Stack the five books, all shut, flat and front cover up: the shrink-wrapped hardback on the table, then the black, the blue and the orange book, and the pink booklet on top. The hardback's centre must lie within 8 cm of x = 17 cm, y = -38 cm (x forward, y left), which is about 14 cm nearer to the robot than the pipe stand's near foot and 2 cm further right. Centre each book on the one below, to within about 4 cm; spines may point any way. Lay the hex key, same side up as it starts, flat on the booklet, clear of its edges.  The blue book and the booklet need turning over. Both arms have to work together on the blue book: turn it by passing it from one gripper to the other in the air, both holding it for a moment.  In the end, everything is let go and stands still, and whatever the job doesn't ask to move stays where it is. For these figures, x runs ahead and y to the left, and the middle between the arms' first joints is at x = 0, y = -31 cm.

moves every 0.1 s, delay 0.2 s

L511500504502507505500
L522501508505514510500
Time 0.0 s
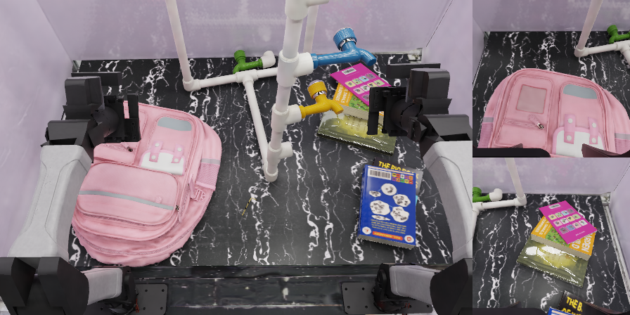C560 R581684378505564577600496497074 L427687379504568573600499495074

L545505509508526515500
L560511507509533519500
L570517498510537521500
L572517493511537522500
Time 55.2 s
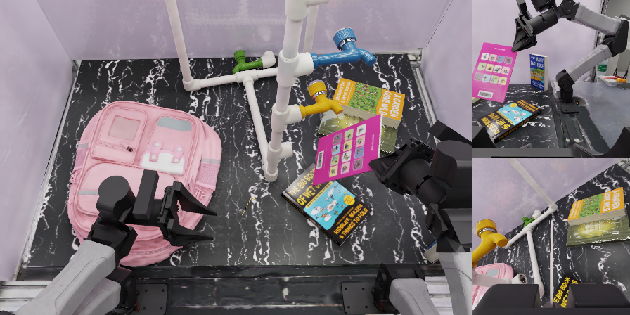C560 R565678344480549585587549492003 L485696324599499487487500401052

R481506457496459477498
R482504462497459479498
R481502470499459480498
R479501476500459482498
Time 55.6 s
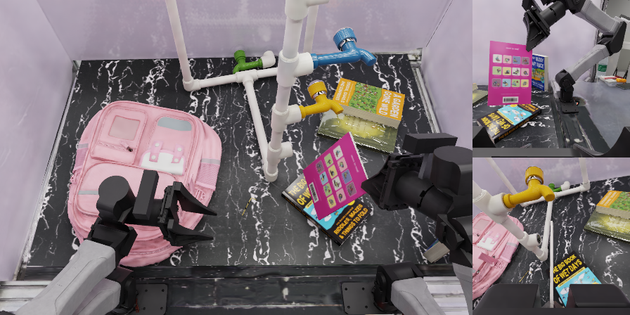C560 R558676333459554573591528530003 L485696324599499487487500401052

R472501483502459484498
R467500488503459486498
R456501491504459487498
R449502493505460489498
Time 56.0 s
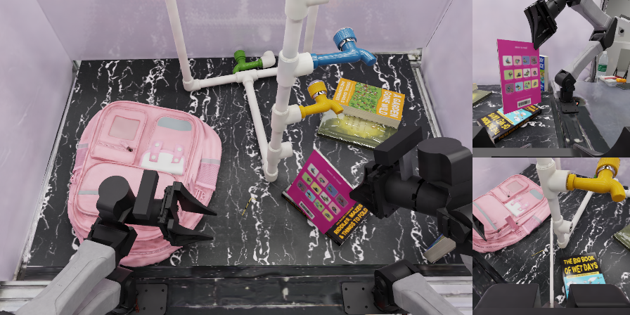C560 R549674328440559555573512567003 L485696324599499487487500401052

R442504489506460490498
R439505487508461492498
R448505485507468493498
R460504484506476495498
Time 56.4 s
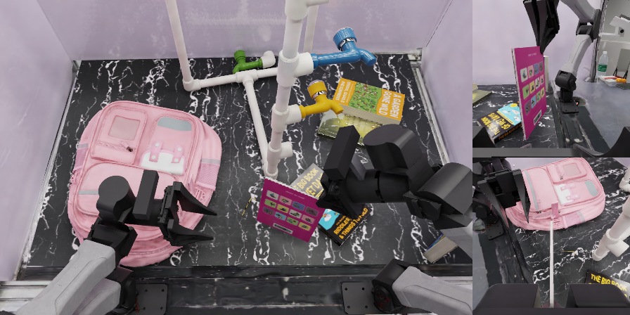C560 R530676324428565524535504594003 L485696324599499487487500401052

R478501493504487497498
R490500499503494498498
R497500504502499498498
R499500504
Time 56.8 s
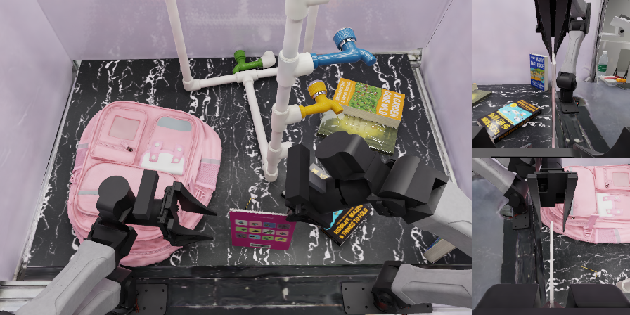C560 R520677319426566511514499599003 L485696324599499487487500401052

R499501504
R499501503
R500502502
R501503501
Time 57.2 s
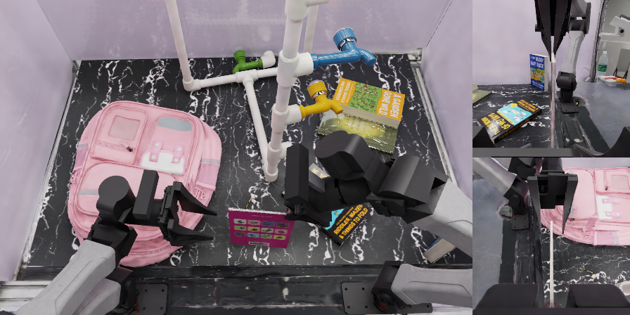C560 R520676320426566512514498599003 L485696324599499487487500401052

R502503500
R502502499
R502501499
R502501499
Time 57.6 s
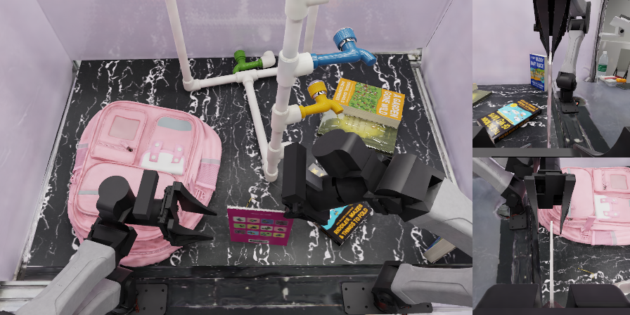C560 R520676320426566513515497599003 L485696324599499487487500401052

R501501498
R501502498
hold
hold
hold
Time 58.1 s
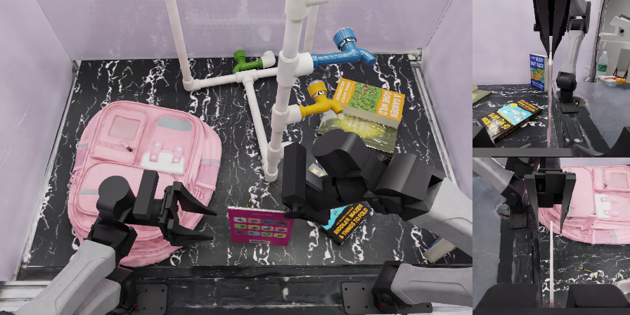C560 R520676320427567512515498599003 L485696324599499487487500401052

hold
L509499503500495500491
L518499506500490500491
L524498505500491500490
L523497505500492500500
L518497508500492500500
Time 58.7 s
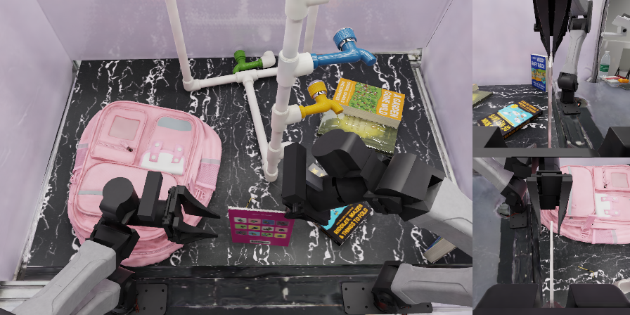C560 R520676320427567512515498599003 L489695323599500489489501401040

L515495507501494499496
L513494507501496499490
L512493505502497498500
L512490504502498498500
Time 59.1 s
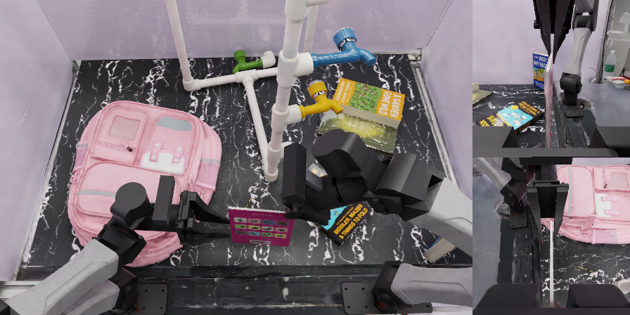C560 R520676320427567512515498599003 L494697323600501492492499400025

L512489503503499497500
L510487503503499497500
L507488502503500497474
L504489500502501498474
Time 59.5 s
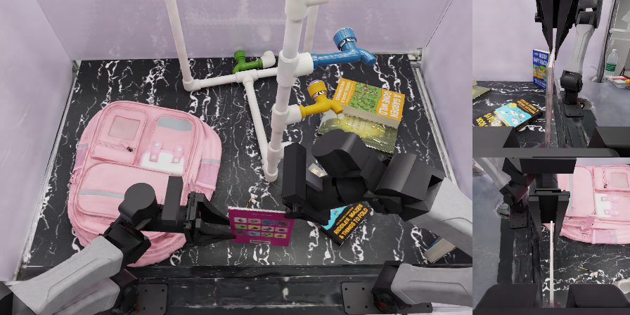C560 R520676320427567512515498599003 L497698323600502492492498400026

L503489500502501498488
L503489499502502498500
R500500502 L503489499502502498500
R500500502 L503489499502502498500
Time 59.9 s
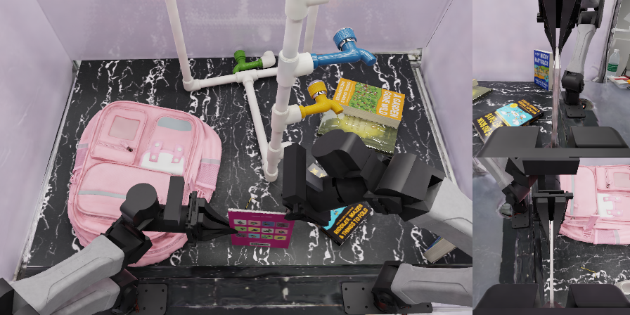C560 R520676319427567511514499599003 L497698323600502493493498400003

L503489499502502498497
L503489499502502498497
L503489499502502498497
L503489499503501497497
R499501502 L503490500503501497497
R499501502 L502491500503501497497
R499501502 L502491501503500497497
